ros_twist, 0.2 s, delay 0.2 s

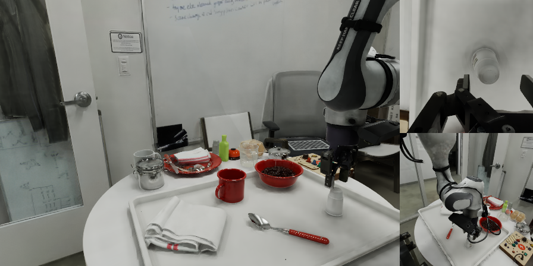R 472 -116 99, 0 0 -100, -5 100 0, 62. Camera 132 485 407, 85 -47 -26, -49 -87 -4

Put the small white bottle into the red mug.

twist: {linear: {x: -0.023, y: 0.006, z: -0.020}, angular: {x: 0.00, y: 0.00, z: 0.00}}
gripper: {position: 0.060}
